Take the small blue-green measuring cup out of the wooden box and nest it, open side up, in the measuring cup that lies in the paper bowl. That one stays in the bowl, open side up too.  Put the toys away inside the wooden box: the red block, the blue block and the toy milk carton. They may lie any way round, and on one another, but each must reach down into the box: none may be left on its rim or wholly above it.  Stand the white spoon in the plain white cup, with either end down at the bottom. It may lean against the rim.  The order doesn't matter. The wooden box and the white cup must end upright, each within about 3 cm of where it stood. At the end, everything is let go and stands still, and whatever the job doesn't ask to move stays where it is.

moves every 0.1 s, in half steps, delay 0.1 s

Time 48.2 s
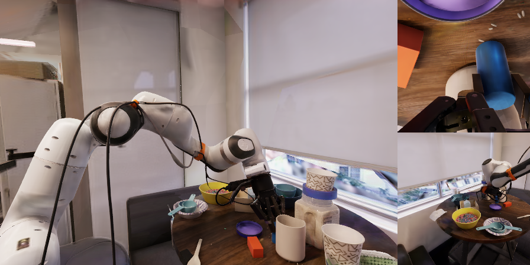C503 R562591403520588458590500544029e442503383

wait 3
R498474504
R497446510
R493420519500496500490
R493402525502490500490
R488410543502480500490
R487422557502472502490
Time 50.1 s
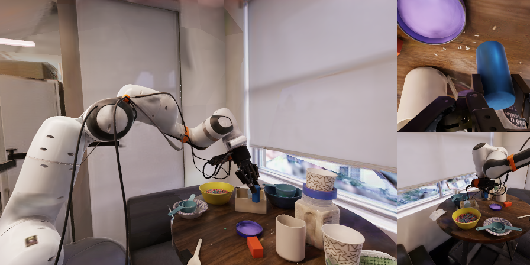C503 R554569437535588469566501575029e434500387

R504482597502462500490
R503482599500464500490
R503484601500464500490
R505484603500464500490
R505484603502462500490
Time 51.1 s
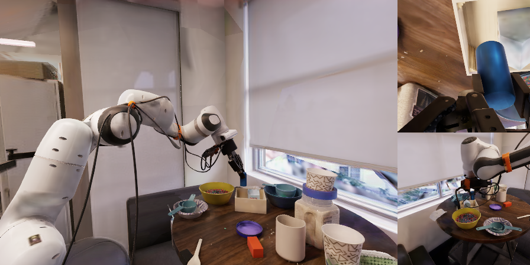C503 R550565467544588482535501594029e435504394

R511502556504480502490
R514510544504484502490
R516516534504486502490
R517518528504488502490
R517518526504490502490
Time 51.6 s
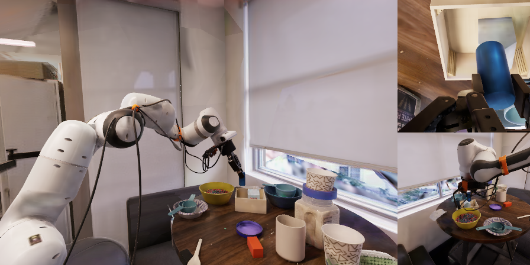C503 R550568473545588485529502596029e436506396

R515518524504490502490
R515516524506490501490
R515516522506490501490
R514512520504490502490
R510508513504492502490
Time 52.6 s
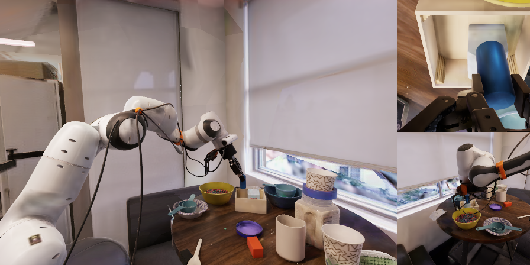C503 R552571475546588487525502597029e438508397

R505502509
R501502508
R499502508
R499500506
hold
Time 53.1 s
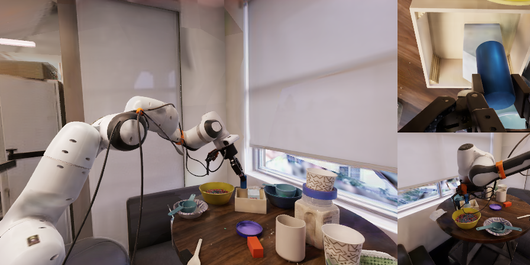C503 R552572476545588489523500597029e438508397

hold
hold
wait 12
R496528498
R494550497
R492554497
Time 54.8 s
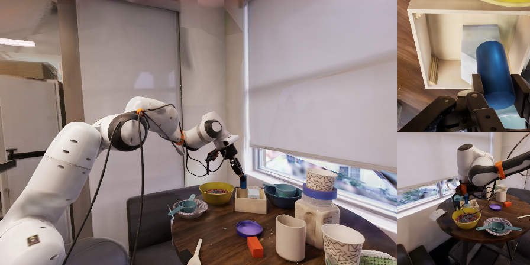C503 R552573476545589488523501597029e439509397

R494558499
R498552502
R498546500504502497490
R500538498505504495490
R500532498505504495490
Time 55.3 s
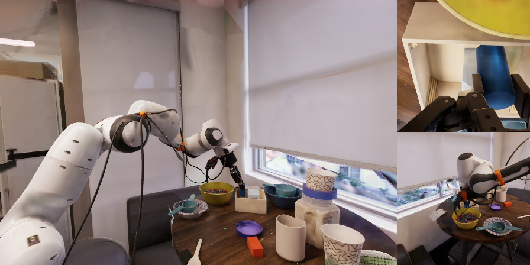C503 R551583476543589488522502597029e439510398

R502522498503502494490
R502520498503502494490
R502520498503502494490
R502520498503502494490
R502518498503502494490
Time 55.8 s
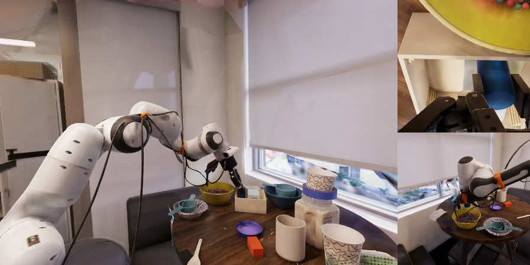C503 R551587476543590488523502597029e440510399

R502516498503502494490
R504514499503502494490
R504510499503502494490
R504508499503502492490
R502506498503500492490
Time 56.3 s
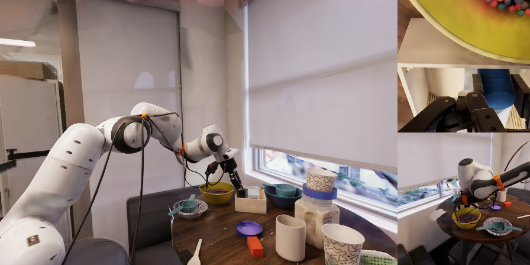C503 R551588476543590489523501597029e440510399

R502506498501500494514
R502504498501502494507
R502502498501502494507
R502502498501500494500
hold
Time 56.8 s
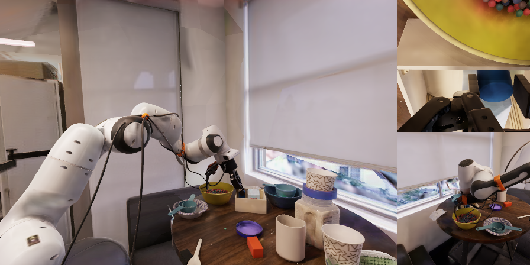C503 R551589477544589489523500597035e440510399

R497500496
R494496497
R494494497
R494492497
R496494498
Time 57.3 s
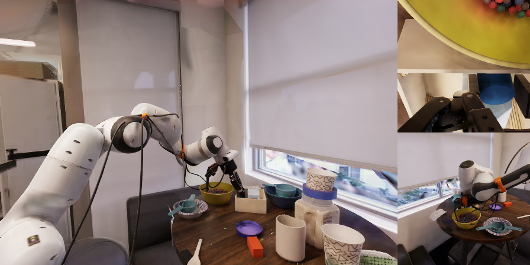C503 R551589476545589489523500597035e440510399

hold
hold
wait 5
R502474502
R502446502
R501420496
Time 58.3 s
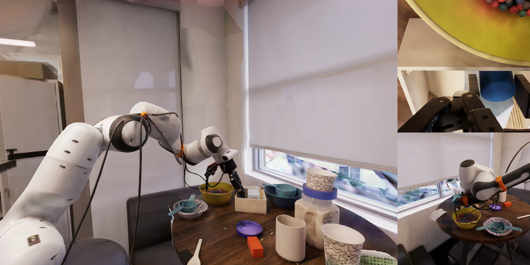C503 R551587476546588490523499597035e439508397

R497406490499498504500
R493424463499494508508
R489450442500492512508
R486484422502490514512
R481506409502490516506
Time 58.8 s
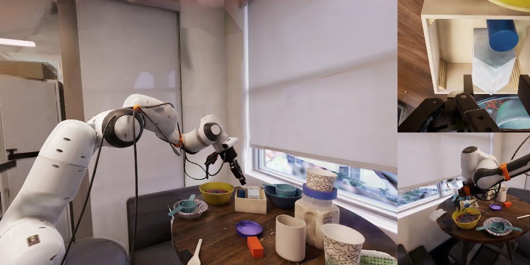C503 R552574470546588490522500598044e436504393

R478520406504488517510
R475524410506486515505
R473524412506486513509
R473524412506486513505
R471522414506488513510
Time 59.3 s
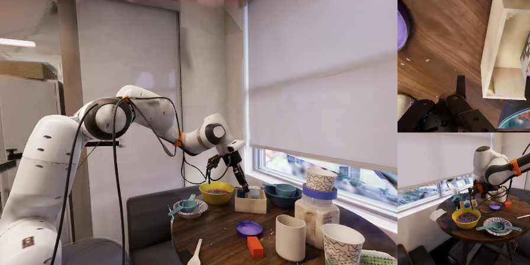C503 R550577452540591491517502598060e432498383

R473520414506488513505
R474518416506486513510
R476518416507486511505
R478518417507486511510
R478518417507488511505
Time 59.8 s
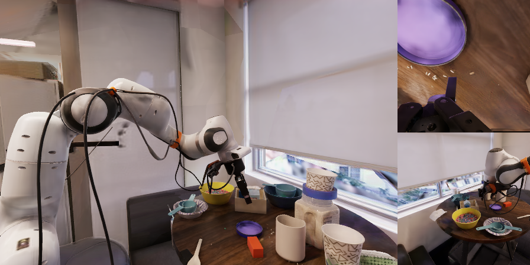C503 R547582434534594493512503599070e427494375

R478516419507488511509
R480514419507488511500
R482514419507486509500
R484514419507486509500
R484514419507486509500
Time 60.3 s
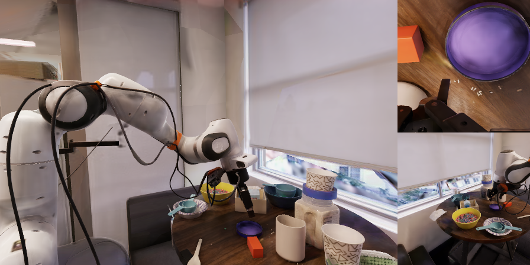C503 R544586417528596495506503600080e424491368

R484514419507488509500
R490506448507490505500
R492504455507490505500
R493502461505490505500
R495502459505492505500
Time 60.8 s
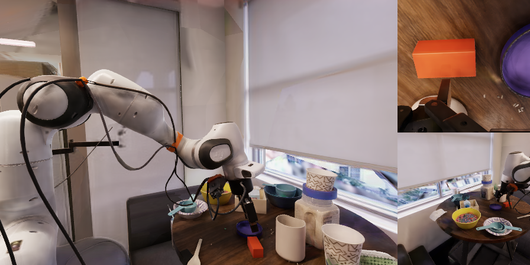C503 R542590404524597497502503600080e421490364

R498500471506494503500
R499498474506494503500
R501498480506494501500
R501496480506494501500
R502496482506494501500
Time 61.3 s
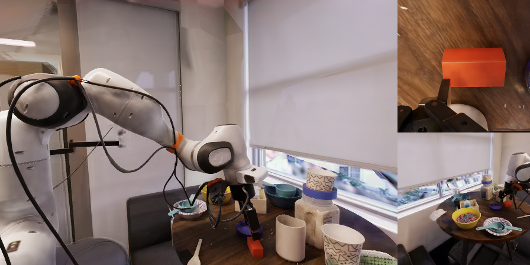C503 R541591398522598497500503600080e420489362

R502494484506494501500
R504494486506494501500
R504494486506494501500
R506494487506496501500
R505492493506496501500
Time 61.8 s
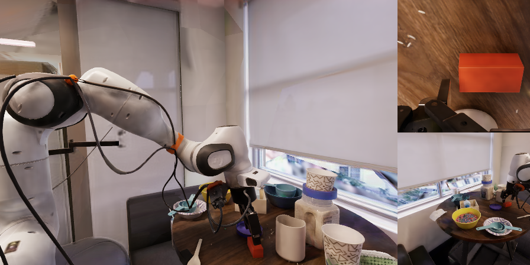C503 R540592394520598498498503600080e419489361

R506492497506496499500
R506490501506496499500
R506490503506498499500
R508490503506498499500
R508490503506498499500
